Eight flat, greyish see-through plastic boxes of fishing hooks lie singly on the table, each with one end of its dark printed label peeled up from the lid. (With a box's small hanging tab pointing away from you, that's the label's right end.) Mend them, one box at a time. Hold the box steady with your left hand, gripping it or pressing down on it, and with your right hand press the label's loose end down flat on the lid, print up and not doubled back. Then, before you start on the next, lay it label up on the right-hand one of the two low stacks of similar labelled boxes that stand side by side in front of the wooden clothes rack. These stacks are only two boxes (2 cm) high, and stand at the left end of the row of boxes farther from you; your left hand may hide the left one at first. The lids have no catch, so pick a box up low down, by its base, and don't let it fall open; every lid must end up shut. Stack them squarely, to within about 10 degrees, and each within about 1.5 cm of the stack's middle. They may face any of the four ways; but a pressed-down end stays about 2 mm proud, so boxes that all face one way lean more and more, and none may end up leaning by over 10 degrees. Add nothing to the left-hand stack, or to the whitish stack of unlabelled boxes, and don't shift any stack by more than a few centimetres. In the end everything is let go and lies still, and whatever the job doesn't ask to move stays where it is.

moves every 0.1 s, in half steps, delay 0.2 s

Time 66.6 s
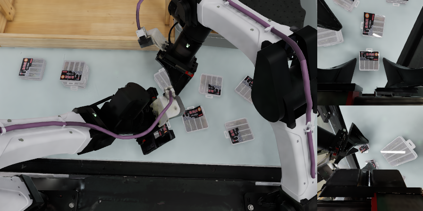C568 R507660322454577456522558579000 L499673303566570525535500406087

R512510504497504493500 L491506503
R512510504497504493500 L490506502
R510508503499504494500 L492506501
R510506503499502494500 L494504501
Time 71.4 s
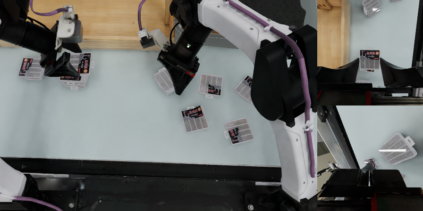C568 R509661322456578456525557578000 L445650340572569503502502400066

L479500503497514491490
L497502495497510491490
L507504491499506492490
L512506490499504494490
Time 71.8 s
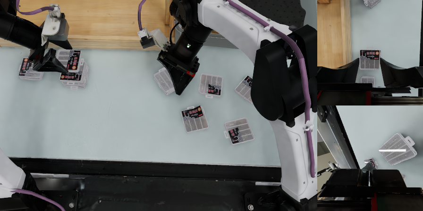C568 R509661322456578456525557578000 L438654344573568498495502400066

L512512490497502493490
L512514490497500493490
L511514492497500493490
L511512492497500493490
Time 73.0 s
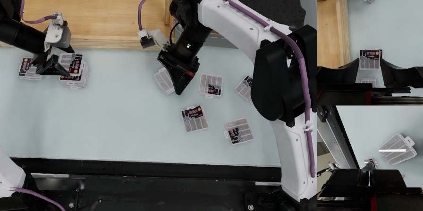C568 R509661323456578456525557578000 L437659344573568498493504400066

L506500487492500499490
L504498488494500499490
L501498490
L501498492
L501498496
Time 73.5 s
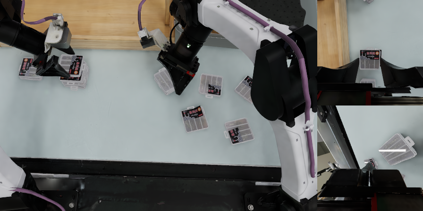C568 R509661323456578456525557578000 L438659343573568497493502400066

hold
hold
hold
hold
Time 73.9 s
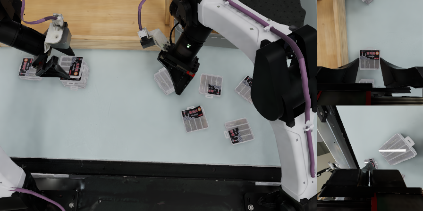C568 R509661323456578456525557578000 L438659342573568496493501400066

hold
L500504502500500500504
L500508502
L500508502500500500514
L500506502502500500505
L500504502
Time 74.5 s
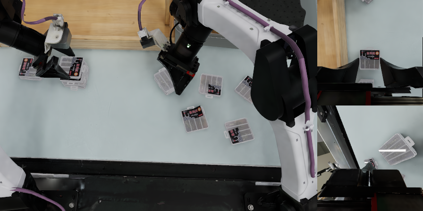C568 R509661323456578456525557578000 L438660342573568495493500400067

L500504502
L499500504502500500511
L499496504502500500511
L499466504506500501511
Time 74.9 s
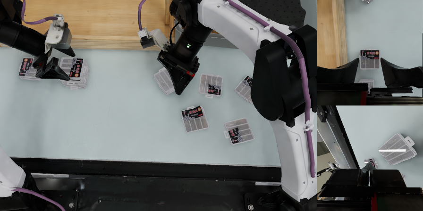C568 R509661323456578456525557578000 L438660342573568495493500400074

L499436506508500501500
L499408506512500502500
L499410510514500502500
L527430494514498500460
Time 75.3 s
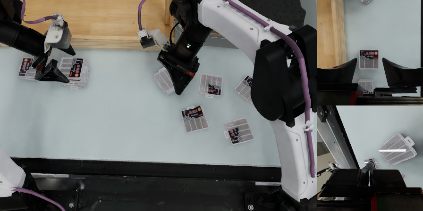C568 R509661323456578456525557578000 L438657342573568494493499400084

L554456476510498498460
L554474476509498497460
L568478480511498496460
L572476489515494494460
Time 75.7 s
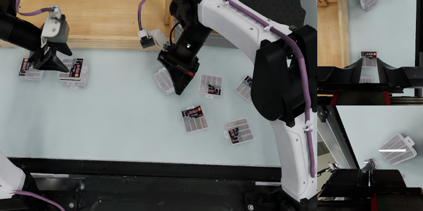C568 R509661323456578456525557578000 L441652339573568496494500400044

L582476482515492492475
L592470481518494491500
L591470487520492491500
L588476491519490493500
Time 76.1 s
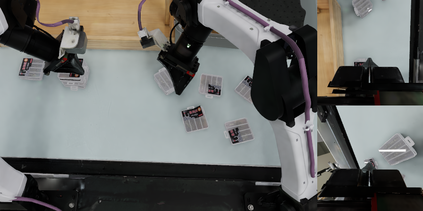C568 R509661323456578456525557578000 L450652332572569496495499400000

L584480492519488495500
L582482494521488497500
L579482498523486497500
L579484500523486497500
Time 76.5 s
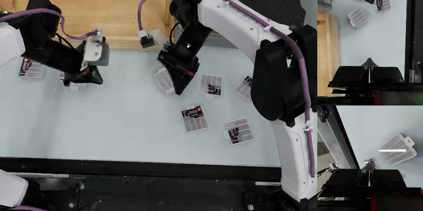C568 R509661323456578456525557578000 L465652325573568498497501400000

L581482502523486495500
L583480502523484493500
L585478503523484493500
L587476503526482492500
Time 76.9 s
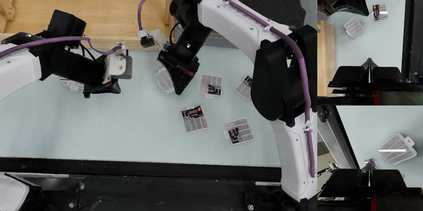C568 R509661323456578456525557578000 L475654320572569501499503400000

L588474505526482492500
L588474505526482490500
R510478500506500503500 L588486505522482491500
R521456497511500506500 L586496505519482493500
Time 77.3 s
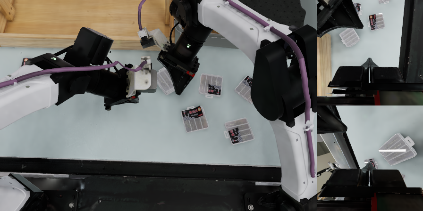C568 R509661323456578456525557578000 L487656314571570505502506400000

R519456495511500506500 L565494514517484492500
R530460488511500506500 L567498512517484492500
R537474485509500505500 L571498509518484491500
R548492479506500503500 L591490502520486489500
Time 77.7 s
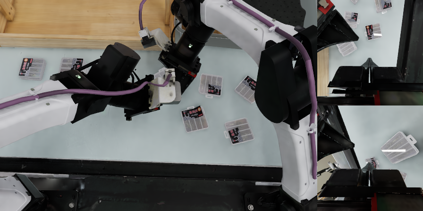C568 R509658321455579458525556579000 L497657310571570510506509401000

R548500479 L603484499522486485500
R534498489508498503500 L579476514520486485500
R532498491510498501500 L584470521523484481500
R534502489510498501500 L594464522524484477500
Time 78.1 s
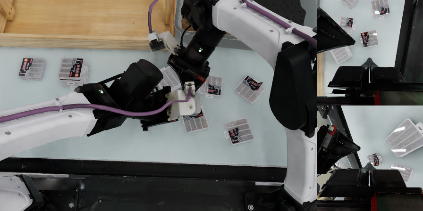C568 R515658317455578458525557578000 L508662304569571513507511401000

R537510485508498501500 L591484516521486479500
R536512491508498501500 L579494510519490481500
R528512500508498501500 L560496517517488482500
R522508503508498499500 L547486523517490482500
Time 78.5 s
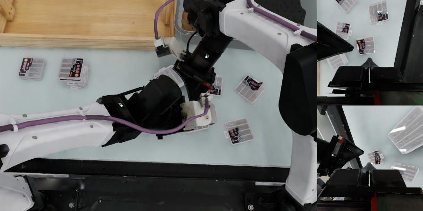C568 R518659314454578458525557579000 L515666302568571517510513401000

R518514503506498499500 L537484522517492484500
R516518500505498497500 L529484521514494486500
R518524499503498496500 L526486518514496486500
R518524499501498496500 L522490515512496488500
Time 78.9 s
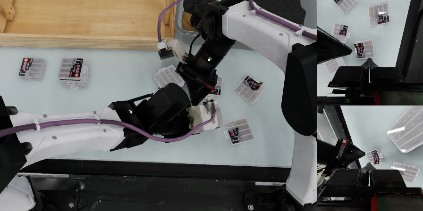C568 R519662314454578458524556579000 L518669302569570521514515402000

R519526497 L520490513512496488500
R519528497497498493500 L522488513512496488500
R515530492495500493500 L525486510510502485500
R512530490493500495500 L528484504508506485500
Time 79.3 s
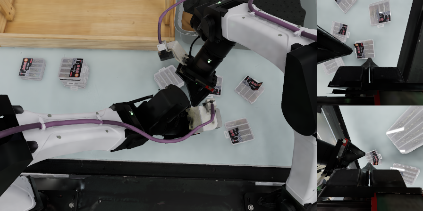C568 R519663314454578459524556580000 L518671302568570521514515402000

R511528492495500495500 L528482504508506485500
R512524490495500495500 L527478506508506485500
R512520490495500495500 L527478508510504485500
R512518490495500495500 L527478508510504485500
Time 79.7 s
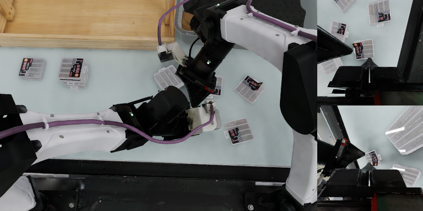C568 R519665314454578459524556579000 L518671302569570520514515402000

R512518490495500495500 L525478510510504485500
R512518490495500495500 L525478508510504487500
R511516492495500495500 L523480508510502487500
R509510495 L519482507507502491500
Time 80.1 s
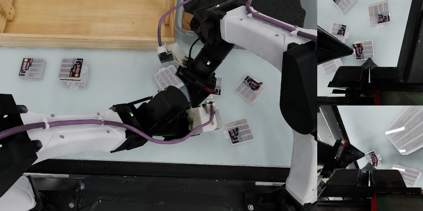C568 R519665314454578458524557579000 L519671302570568520514515402000

R506504499 L516486504507502493500
R506500501 L508492503
R506500503 L504496503
R506500503
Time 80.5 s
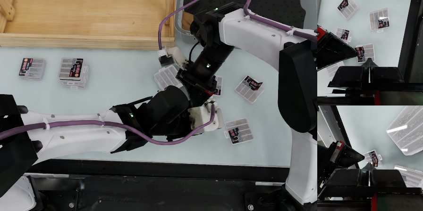C568 R520667313455578456525558578000 L521669303573564522513518402000

R506500503
hold
hold
hold
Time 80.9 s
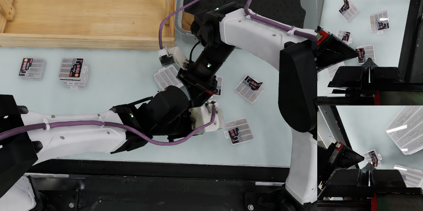C568 R520667313455578457525558578000 L522668303574564522513518403000

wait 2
R500504500 L500512498
R500510500 L501524494498500502500
R500514500 L493532491
R500520500 L486532488497500504500
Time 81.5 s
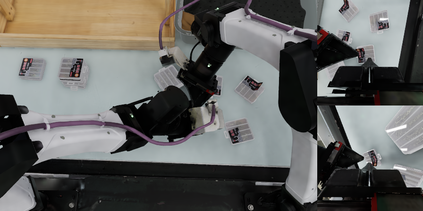C568 R521667313455578457525557578000 L522669303574564522513518402000

R500524502 L481526489497500504500
R499526504 L476532486493500509500
R509524507 L472538484492498513500
R519520511 L466546481489498517500
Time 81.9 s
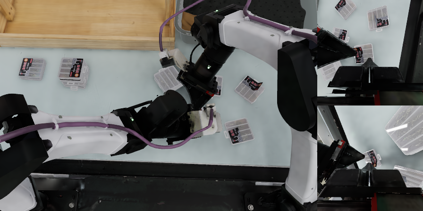C568 R521669313456578456525558577000 L521672302574564522512519403000

R522522513 L463550478487498518500
R520524515504498501500 L461556478487498520500
R515532510505496497500 L465548480489500519500
R513538510507494495500 L470540483489500517500
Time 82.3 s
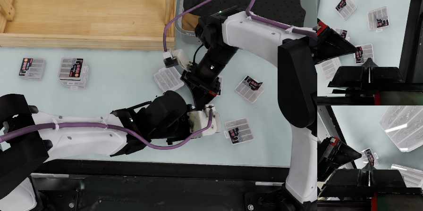C568 R524671314455578456526558577000 L521672302574563522513519403000

R513540510507492493500 L474532484492500513500
R515542510509492491500 L480526487492500511500
R502496510508496499500 L497490495495500503500
R491450509505500505500 L513456506500500498500
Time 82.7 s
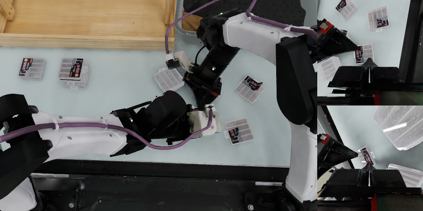C568 R525674315457579456525557578000 L521672302574563522513519403000

R491410517512498516500 L515432506
R492370525516496527500 L515408506501500494500
R499358536522490540500 L512414514495496495540
R504360539527486551500 L507432521486492496540
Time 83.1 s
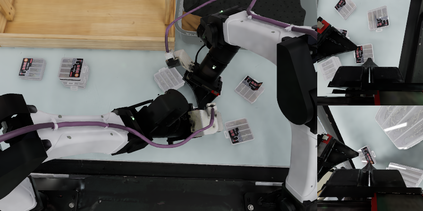C568 R525669316456579457524556579000 L522670302573565521512518402000

R510410538517484547500 L502468529473488502540
R515456537506484541500 L494500529462484508540
R504496525501488531500 L490518529460482508540
R493528509497492522500 L489528521462482508533
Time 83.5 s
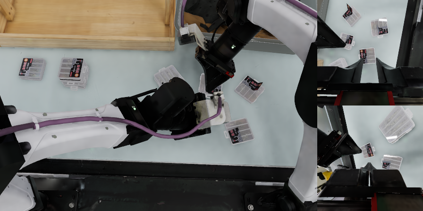C568 R529655324444574464509549586000 L523663305573565520515513402055

R487526494496494514500 L491520507471488504510
R481512491498498512500 L498512502482492499505
R480502499500500510500 L502508502488496496500
R480500499500500510500 L503510505493496495500
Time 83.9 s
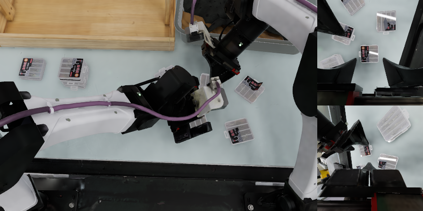C568 R531659326442571460504551586000 L521669307568572516521501402087

R480498501500500510500 L501512504495498495500
R480498499500500510500 L501514504495496493500
R480498499499500508500 L499510504495498495500
R484500498499500506500 L499512504495498495500
